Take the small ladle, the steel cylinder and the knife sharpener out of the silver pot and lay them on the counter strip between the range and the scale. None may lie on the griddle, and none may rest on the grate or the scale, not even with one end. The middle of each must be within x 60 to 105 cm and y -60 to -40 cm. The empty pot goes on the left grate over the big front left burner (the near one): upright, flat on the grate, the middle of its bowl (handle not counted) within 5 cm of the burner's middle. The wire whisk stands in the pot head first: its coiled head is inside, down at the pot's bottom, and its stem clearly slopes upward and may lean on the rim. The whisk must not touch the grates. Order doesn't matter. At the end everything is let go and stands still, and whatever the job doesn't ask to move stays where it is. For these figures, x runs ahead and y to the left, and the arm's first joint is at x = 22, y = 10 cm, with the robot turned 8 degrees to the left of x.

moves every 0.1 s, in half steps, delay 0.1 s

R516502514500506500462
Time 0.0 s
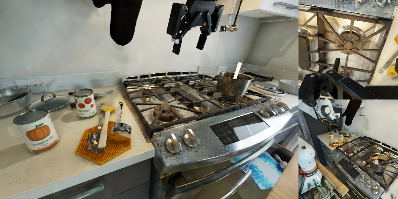C527 R528509342499597526414512450087e612411246

R533504528501510502462
R557506547501516502465
R573508561502522501475
R573508563502522501485
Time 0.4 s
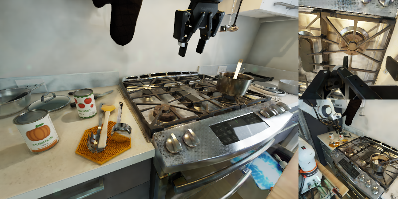C527 R532510345500597525412511455059e612411246

R576506566505522503500
R576506566505522503500
R579508569505522503500
R558506552504516501500
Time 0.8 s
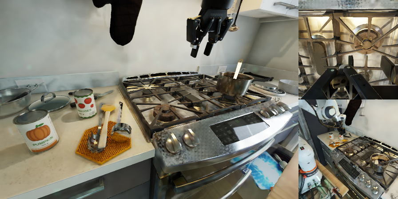C527 R542511353501597525407510464049e611411246

R558508552504516501500
R561508556506516500500
R572508565506520500500
R558508552504516499500
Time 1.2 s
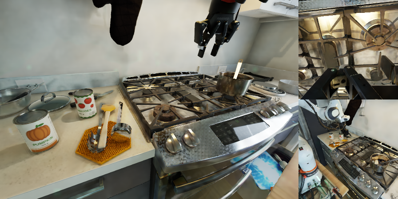C527 R552512361502597525404509474049e610411248

R559508554504518499500
R562508558504520501500
R571506568504522501500
R555502555504518501500
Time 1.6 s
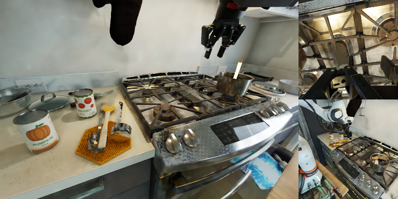C527 R560513367504597525402509481049e609410250

R556502559504518499500
R557502563504520499500
R567504571504522501500
R554502560504516501500
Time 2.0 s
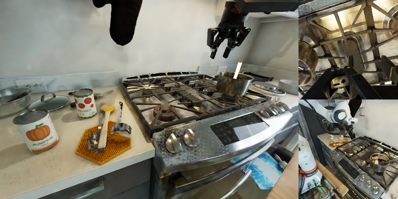C527 R570514375505597526401508492049e608409254

R559504563502518499500
R561504564502518499500
R570504572504522499500
R555502562504518499500
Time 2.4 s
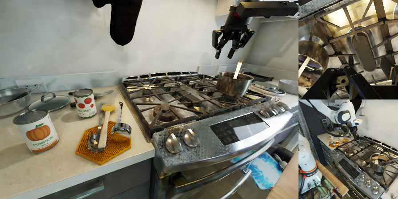C527 R578515382507597525400507501049e607409259

R557504563504518499500
R560504566504520501500
R572504571504522501500
R558504559502518499500
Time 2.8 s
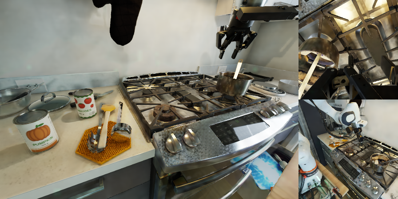C527 R587516389508596525401506510049e606409265

R561504562502518499500
R562504566502520499500
R572504573504522499500
R558504561504518499500
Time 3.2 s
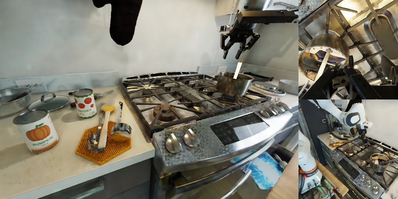C527 R596517396509597524402504520049e606409272

R561506564504518499500
R562506566504520499500
R572506573504522499500
R558504561502516499500
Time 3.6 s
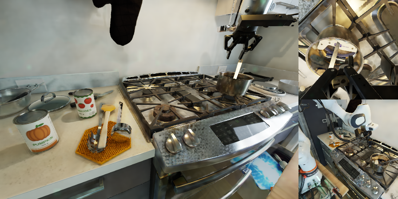C527 R604518404511596524404503529049e606409279

R563504563502518499500
R564504565502520499500
R574504571502522499500
R558504559502518499500
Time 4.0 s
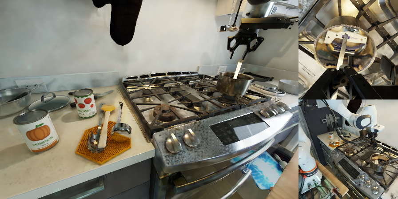C527 R613519411512596524407503537049e607411286

R560506560502518499500
R563506561500520500500
R568504566500522500500
R559504556500518500500
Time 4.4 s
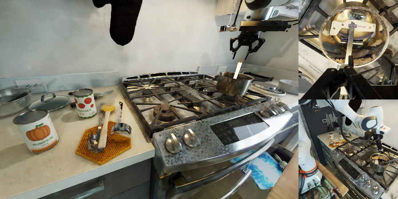C527 R622520419514596524411502545049e608413293

R553504550498518501500
R543504542499516502500
R537500537499514502500
R534500532499512502500
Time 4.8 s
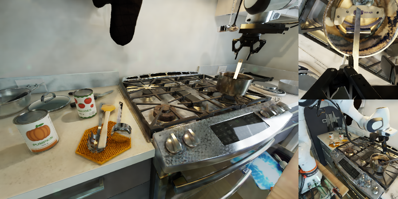C527 R630521426516596524414502552049e610416300

R528500525497512503500
R523498523497510503500
R518498520497510503500
R517498518499508502500
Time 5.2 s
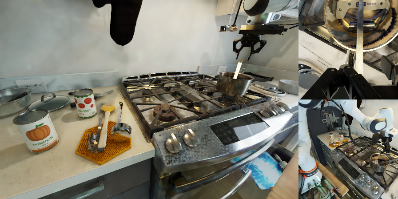C527 R634522429517596523417502555049e610417303

R517498516499508502500
R519498516499508502500
R513498511499508502500
R508498508497506505500
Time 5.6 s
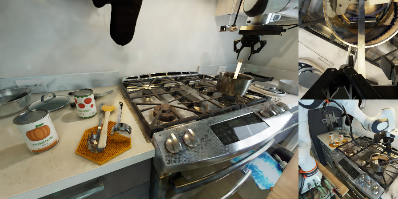C527 R636522431518596523418501557049e611418305

R504498505497506505500
R503496503
R502496501
R502496499
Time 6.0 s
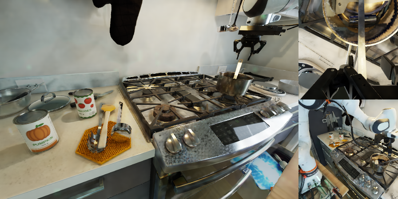C527 R636522432517596523419501558049e611419306

R502496499
hold
hold
hold
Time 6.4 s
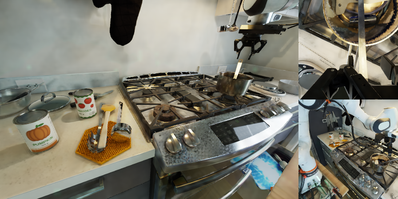C527 R637522432516596521420500560049e611419306

hold
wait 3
R493520491507498494493
R487542483515496487493
R480566474524496483495
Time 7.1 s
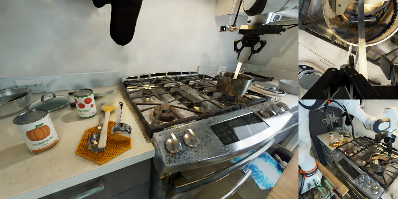C527 R637523432517596522420500560044e611419306

R473584462529496477500
R469582455530496479500
R473582462527494484500
R480584472523494487500
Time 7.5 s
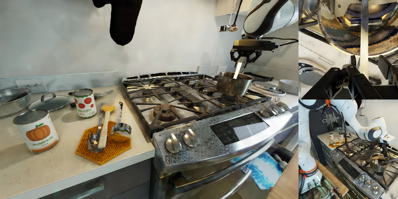C527 R635534429527590533419502559042e609419307

R487574485520496490500
R494568500513496496500
R497560513508496500500
R499546519506496500500
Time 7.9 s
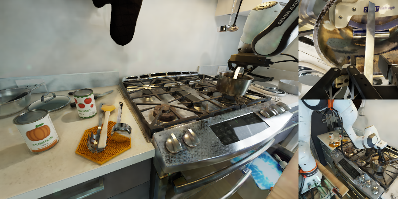C527 R634546427531586540419502559042e607422311

R502536522506496500500
R497522519506494498500
R491512513504494499500
R488504508504494499500
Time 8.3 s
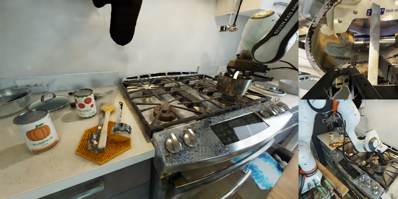C527 R636551429531586541419502559042e606425316

R487498506504496501500
R487498504504496501500
R488498501504496501500
R489500499504496499460
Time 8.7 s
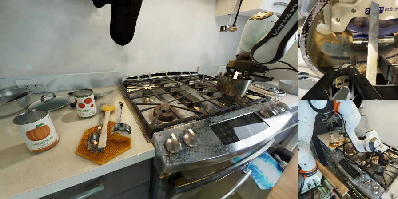C527 R636552430531586541419501559042e606426317

R493500498502496499460
R496502495500498500461
R498502494501500502471
R500500494501500502481
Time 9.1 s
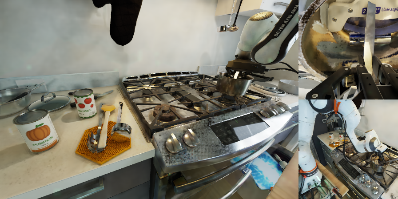C527 R635551431531585543418501557018e605426317

R500500494500500500484
R501500496498500501484
R501500496498500501484
R501500496
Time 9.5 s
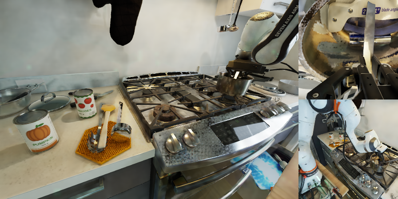C527 R635551431530585544418500557016e605426317

R501500496
R501500496
R501500496
R502474499
R505448503
R504404501486500508490
R501366498475500515490
R496338495465500524490
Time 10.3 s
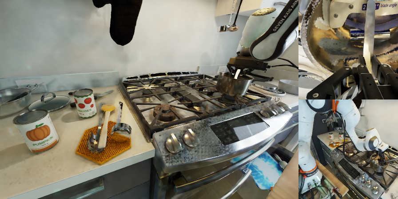C527 R635549431529586542418500557016e607425315

R492324494460498528490
R491370496470496521490
R491426505485496513490
R494478510493498506490
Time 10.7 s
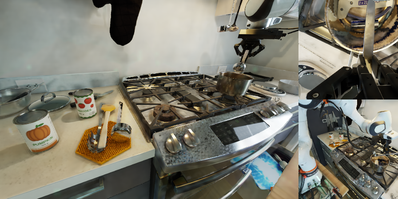C527 R635524428519595524418501558015e612417303

R496506509
R499508513
R502504514
R502500514
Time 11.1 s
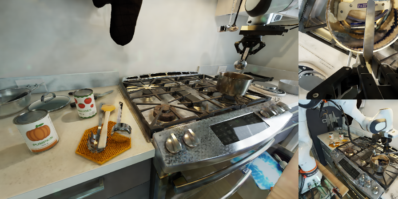C527 R634523428517596522418501557015e612417303

R502496514
R501496510
R500498506
hold
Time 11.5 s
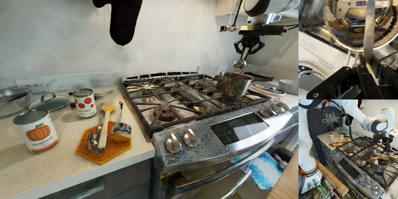C527 R634523430516596522418501557016e612418304

hold
hold
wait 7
R524510497496490501490
R548522499492480502490
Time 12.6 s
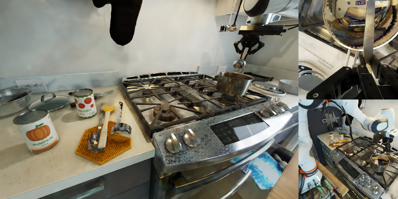C527 R634523430516596522418501557016e612418305

R571534503490472501490
R588542509488468501490
R585544516488466501490
R583546521487464504490
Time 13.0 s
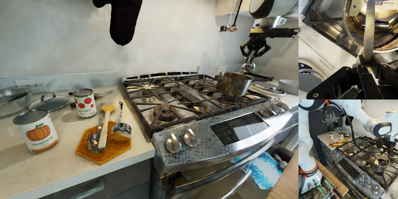C527 R643526428513597520412503547016e615419306

R579546524487464504490
R575542525488466503490
R575548529488464501490
R574552533486462502490
